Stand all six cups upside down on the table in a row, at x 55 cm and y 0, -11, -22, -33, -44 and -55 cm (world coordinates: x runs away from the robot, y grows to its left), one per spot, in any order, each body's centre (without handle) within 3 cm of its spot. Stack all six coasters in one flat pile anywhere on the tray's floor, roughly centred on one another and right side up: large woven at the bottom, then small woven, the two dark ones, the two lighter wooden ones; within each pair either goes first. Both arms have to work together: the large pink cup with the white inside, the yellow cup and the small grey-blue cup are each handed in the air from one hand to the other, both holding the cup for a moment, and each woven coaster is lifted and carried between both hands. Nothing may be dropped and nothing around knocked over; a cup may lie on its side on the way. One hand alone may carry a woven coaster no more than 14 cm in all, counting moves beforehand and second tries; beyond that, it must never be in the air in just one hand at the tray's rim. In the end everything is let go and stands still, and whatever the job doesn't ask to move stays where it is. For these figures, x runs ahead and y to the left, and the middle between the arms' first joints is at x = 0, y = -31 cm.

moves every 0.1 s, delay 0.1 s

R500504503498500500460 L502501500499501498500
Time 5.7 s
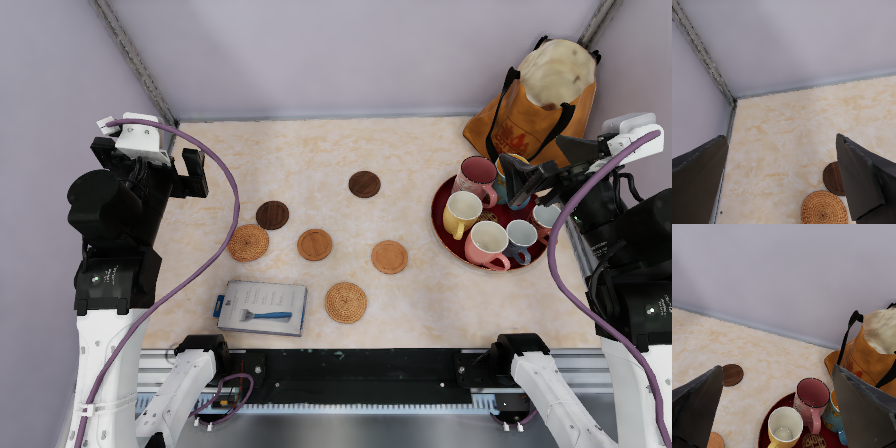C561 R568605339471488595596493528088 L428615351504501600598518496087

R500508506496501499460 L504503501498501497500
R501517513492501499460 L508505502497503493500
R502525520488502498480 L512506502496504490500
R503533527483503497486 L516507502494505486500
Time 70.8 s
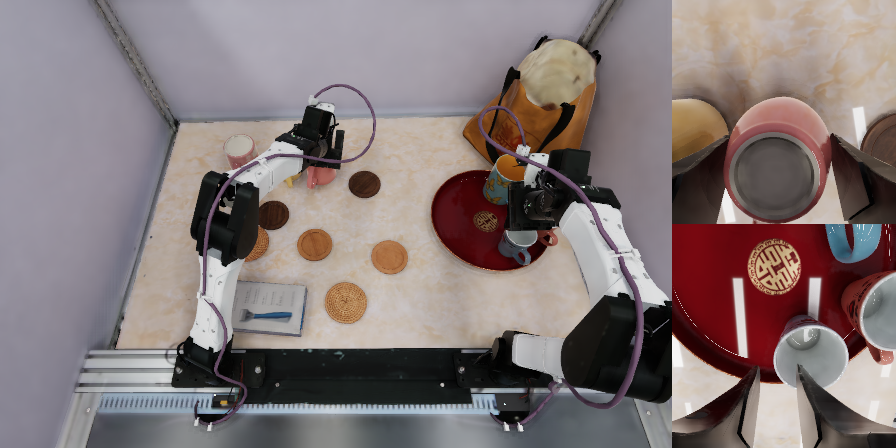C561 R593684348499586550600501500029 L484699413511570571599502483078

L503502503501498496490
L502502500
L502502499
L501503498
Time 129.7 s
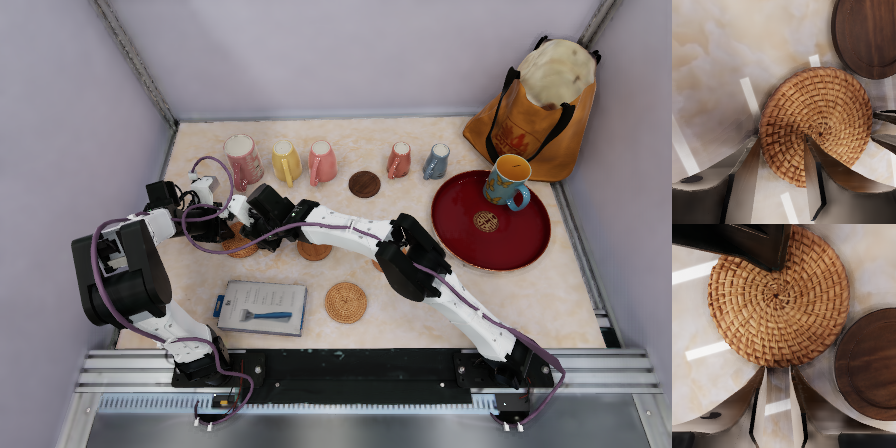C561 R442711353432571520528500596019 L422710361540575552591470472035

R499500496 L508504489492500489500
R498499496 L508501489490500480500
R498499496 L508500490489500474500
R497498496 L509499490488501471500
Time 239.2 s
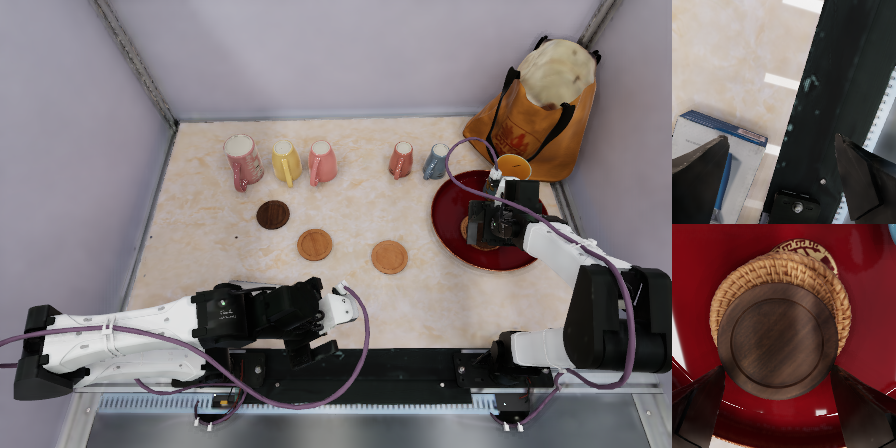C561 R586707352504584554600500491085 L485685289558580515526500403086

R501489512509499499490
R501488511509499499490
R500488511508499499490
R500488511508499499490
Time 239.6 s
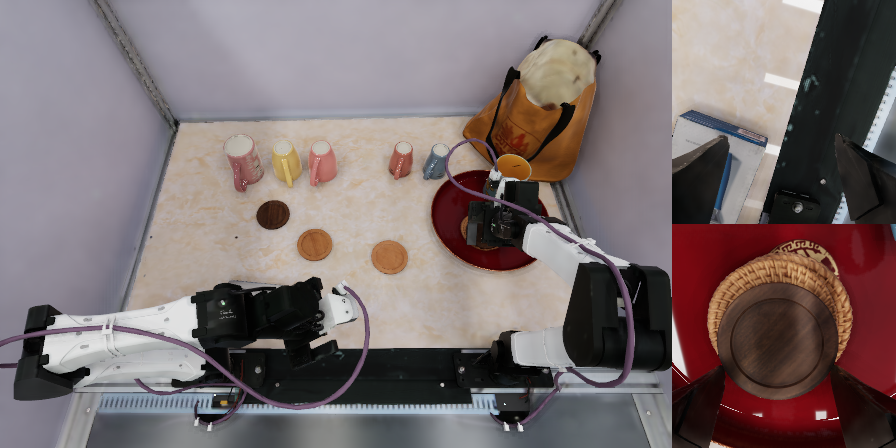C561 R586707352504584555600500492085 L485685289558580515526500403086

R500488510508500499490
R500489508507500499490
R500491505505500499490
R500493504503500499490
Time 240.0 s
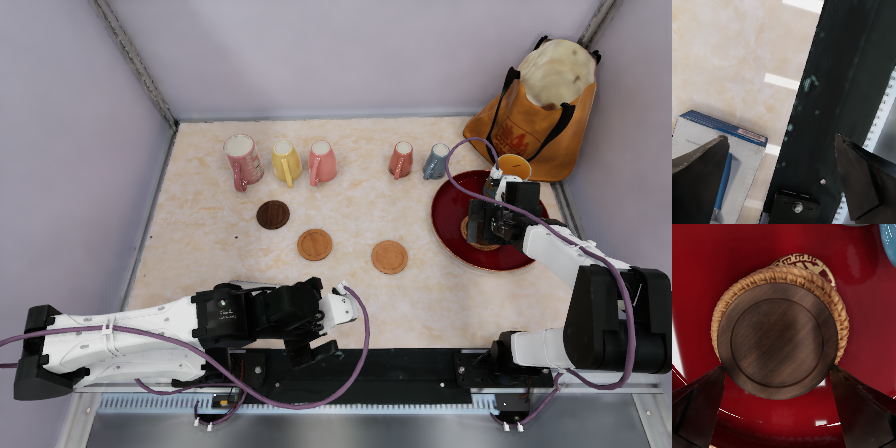C561 R586706354505581559600500492085 L485685289558580515526500403086

R500497502
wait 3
R500503499
R500505499
R500508500
R500510499
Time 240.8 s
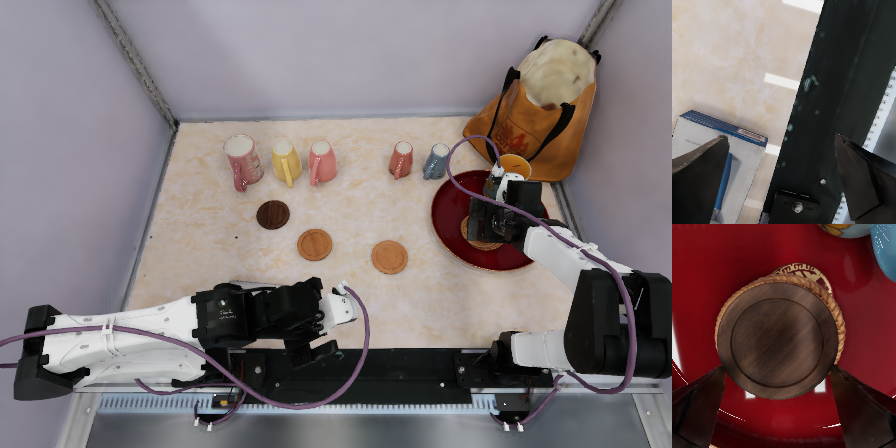C561 R587704355505579561600500492085 L485685289558580515526500403086

R500512499
R500513498
R500512498
R500511498
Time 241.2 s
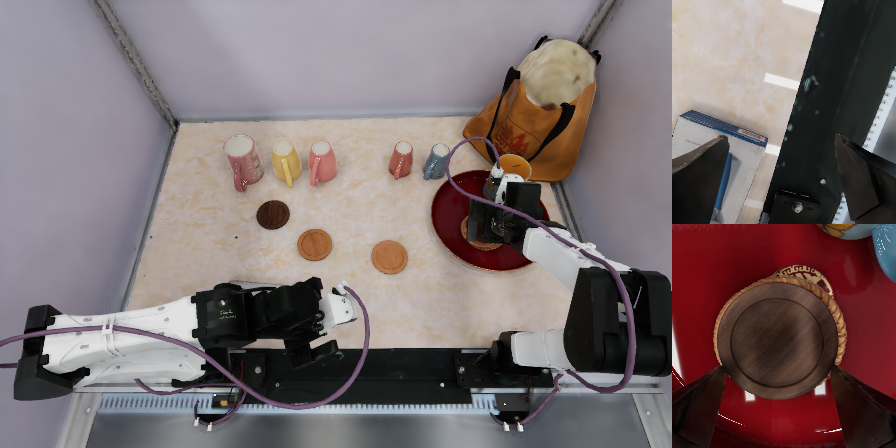C561 R587705355505579562600500492085 L485685289558580515526500403086

R500509498
R500509498
R500508497498500500514
R500508497
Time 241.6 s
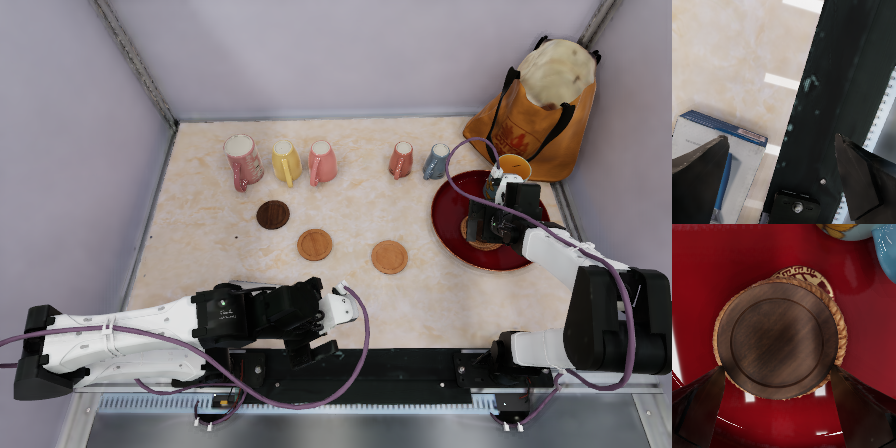C561 R587706355505578562600500492085 L485685289558580515526500403086

R500507496
R500504498
R500501497
R500499496
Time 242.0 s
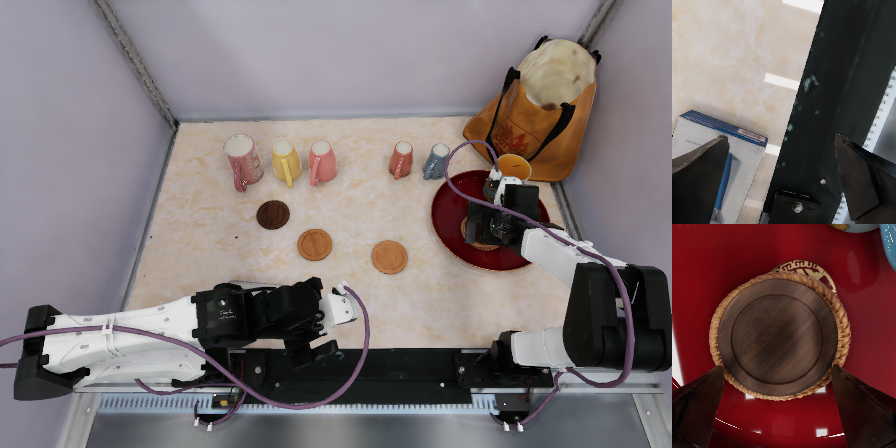C561 R587708355505579561600500492086 L485685289558580515526500403086

R500497493
R500494491
R499490488
R499486485
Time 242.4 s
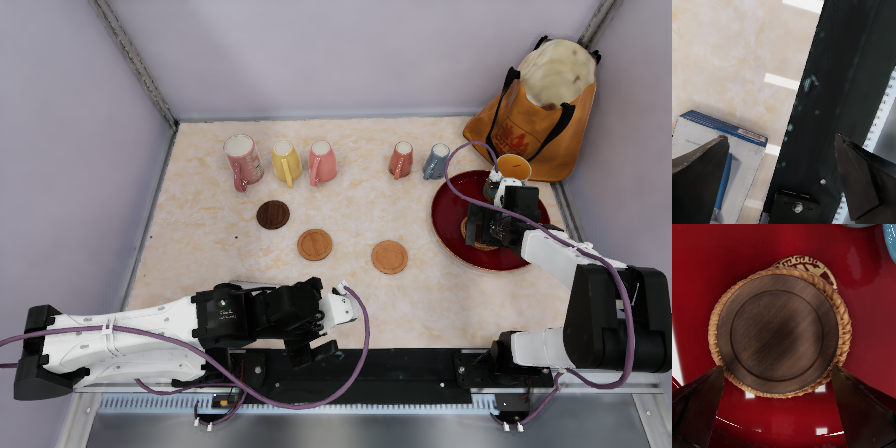C561 R586708354505579561600500492086 L485685289558580515526500403086

R499479482
R498475479
R493476481497499500500
R489478485497498500500
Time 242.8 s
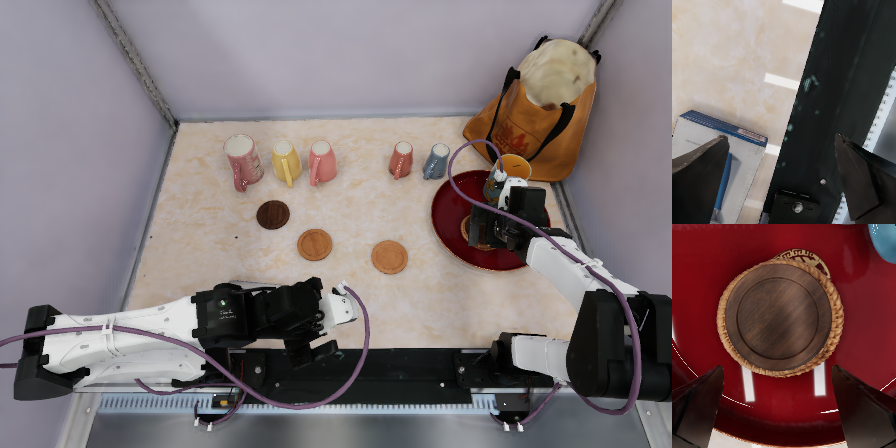C561 R586702350505578563600500492086 L485685289558580515526500403086

R477484494497495501500
R468487501499494501500
R459489506501493501500
R456491508502493502500
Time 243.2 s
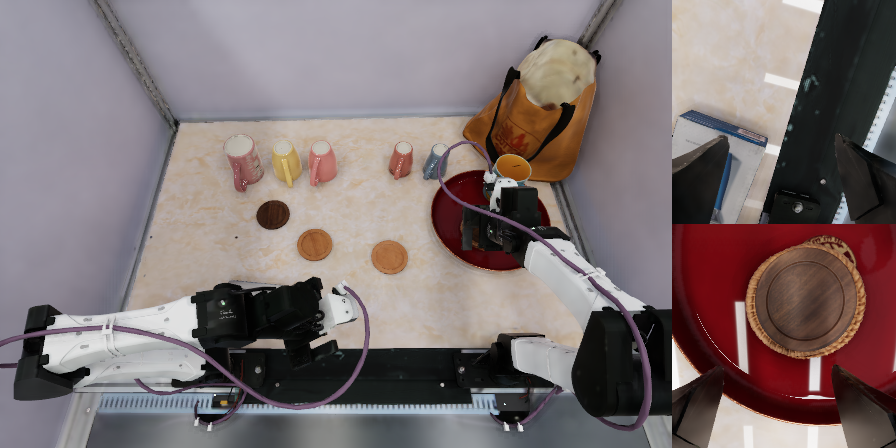C561 R579700348500579561600500500086 L485685289558580515526500403086

R459492510502494502500
R460490513503495502500
R458488517505495502500
R455486519506495503500
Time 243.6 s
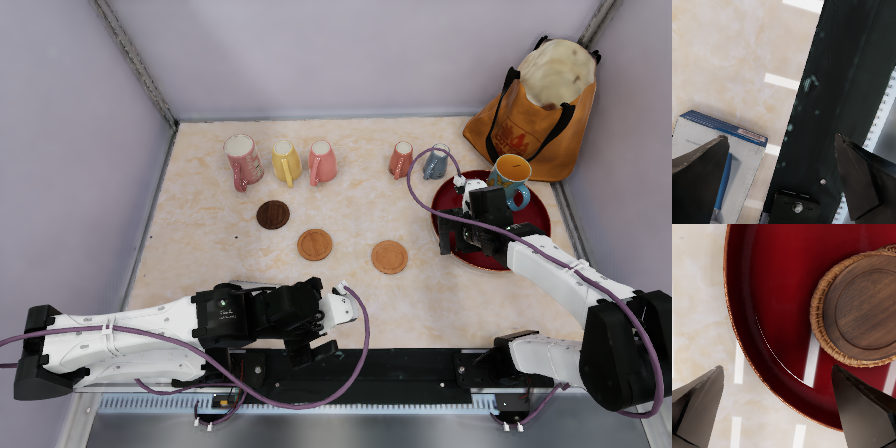C561 R565701347493581558599500512086 L485685289558580515526500403086

R466486517506497503500
R466486517506498503500
R464486517506497503500
R454486518505494503500
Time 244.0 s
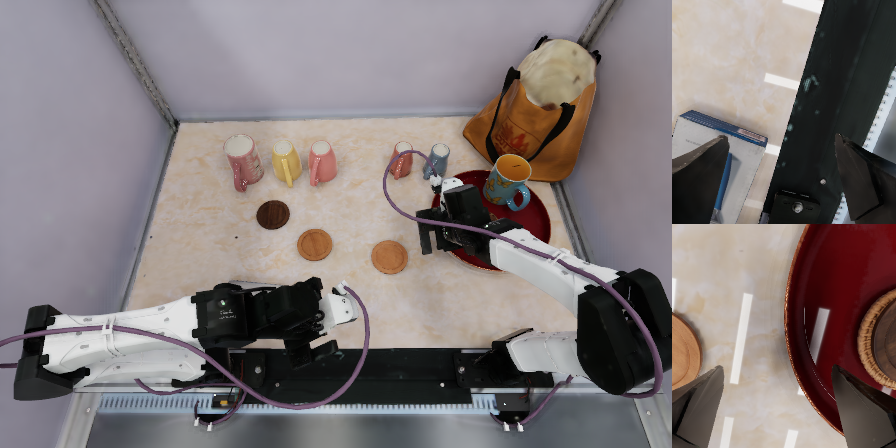C561 R554702349488580559598500520086 L485685289558580515526500403086

R463487517505496504500
R463486517505496504500
R462487517505496504500
R453487517505494504500
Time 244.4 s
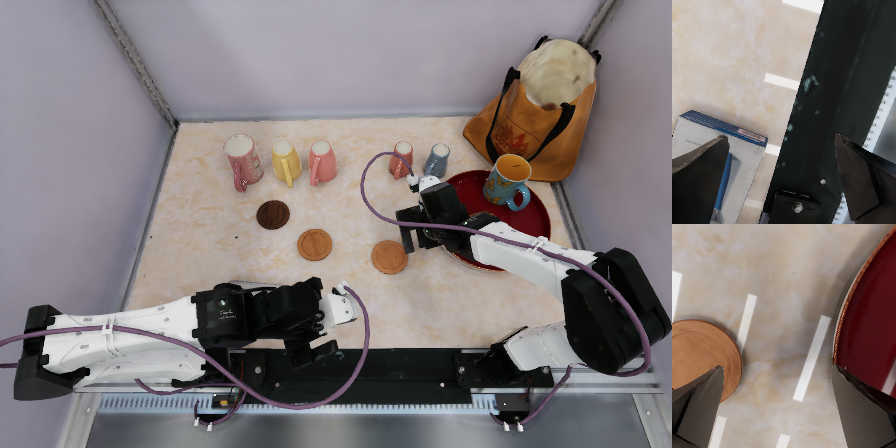C561 R543702352482579558596500529086 L485685289558580515526500403086

R461487515505496504500
R461486515505496504500
R460486516505496504500
R451486518505494504500
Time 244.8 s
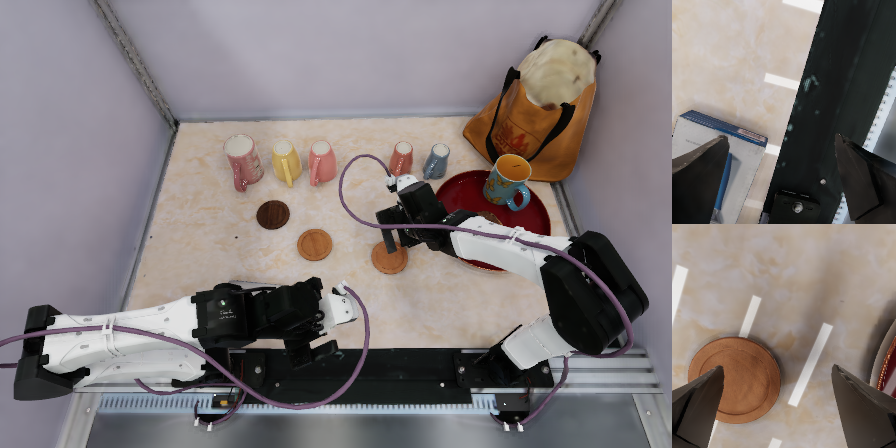C561 R532703354477578557593500537086 L485685289558580515526500403086

R460487515505495504500
R461487513505495504500
R460487514504494504500
R451487516505492504500
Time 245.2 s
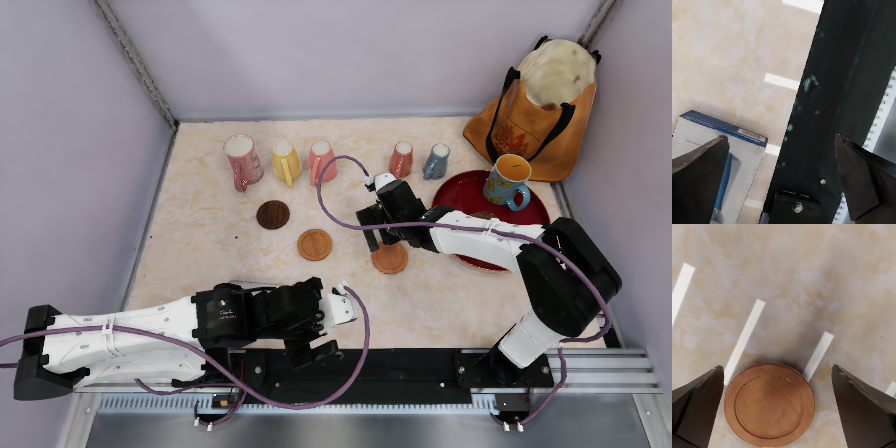C561 R521703356472577557590501544086 L485685289558580515526500403086

R458487514504494504500
R459487511504493503500
R457487511504492503500
R450487513504490503500
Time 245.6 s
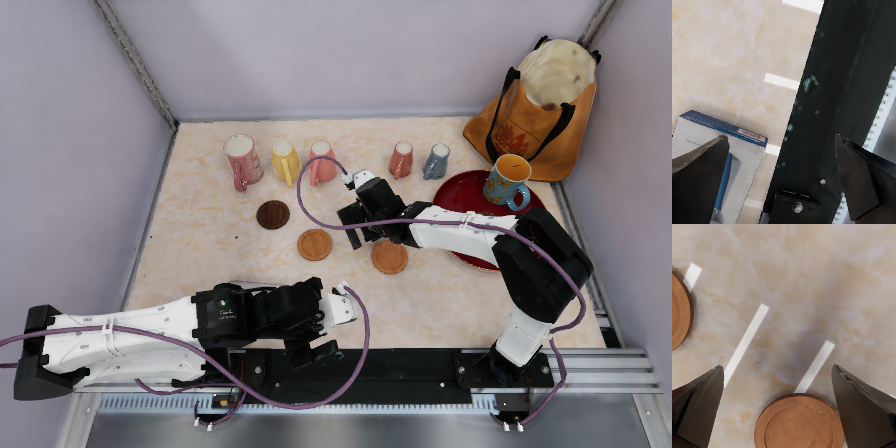C561 R509703359467576556587501550086 L485685289558580515526500403086

R459489509503491503500
R460490508502491503500
R458489508502490503500
R449488510503489503500
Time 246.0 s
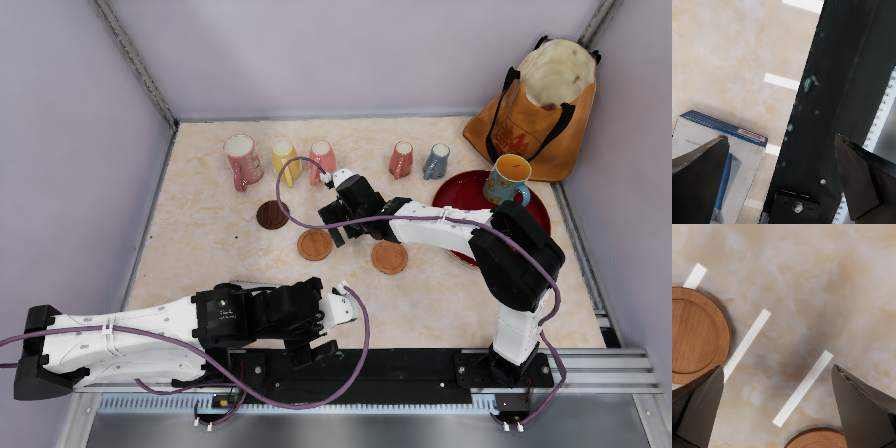C561 R499704361462575555583500556086 L485685289558580515526500403086

R459490505502490502500
R460492502501490501500
R460493502500489501500
R452492506501488501500
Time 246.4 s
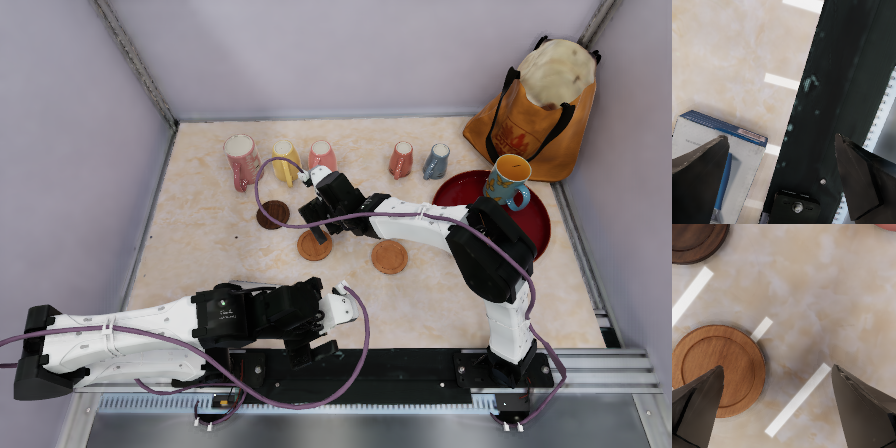C561 R487703364456572554578500563086 L485685289558580515526500403086

R462492502500490501500
R465494499500490501500
R469494499500491500500
R466492502500491501500
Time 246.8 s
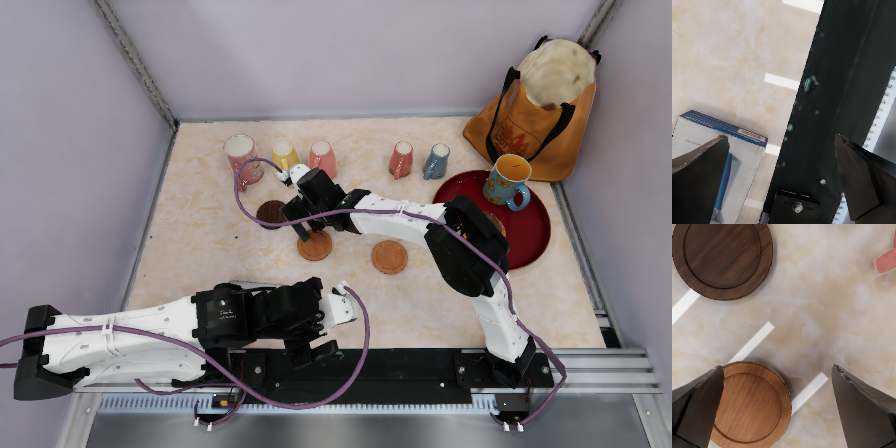C561 R474703366451571550571500570086 L485685289558580515526500403086

R468492501500491501500
R474494498499492500500
R479496497499493500500
R482496498499495500500
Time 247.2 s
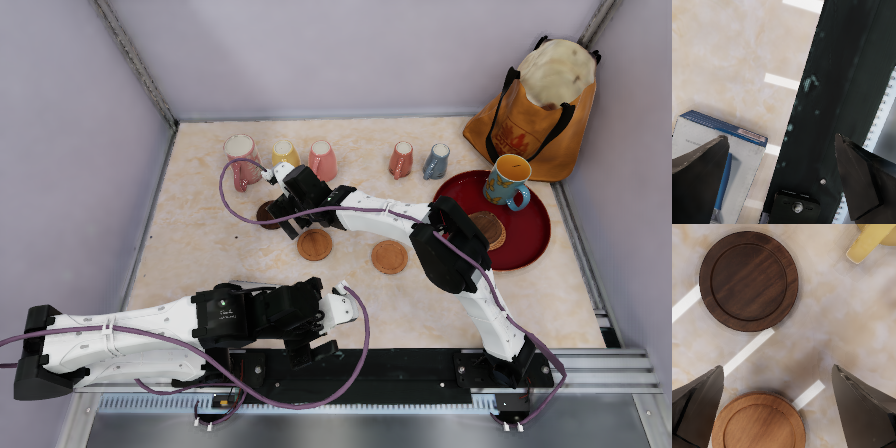C561 R466704368447570548567499574086 L485685289558580515526500403086

R485496498499495500500
R486495498499495501500
R486494498499495501500
R485494498499496501500
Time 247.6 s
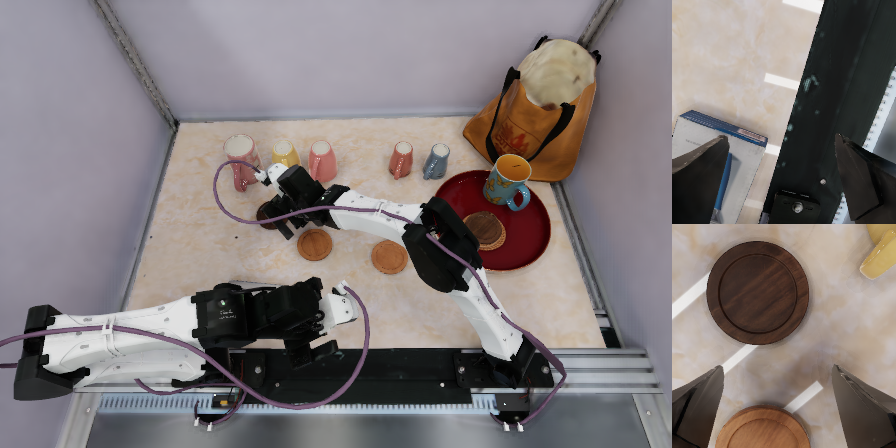C561 R463705369446571546565499576086 L485685289558580515526500403086

R485493498500496501500
R488494496499497501500
R492493495499497501500
R493492496
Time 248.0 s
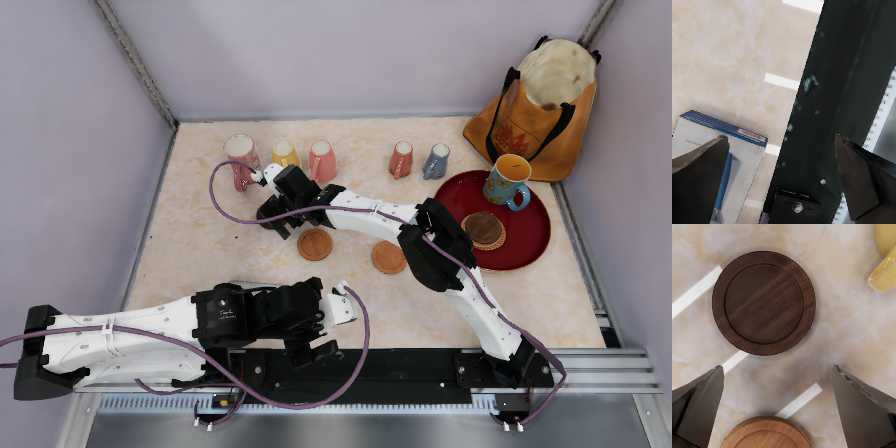C561 R460706369446570546564499577086 L485685289558580515526500403086

R494491497
R494490497
R494491498
R496494498
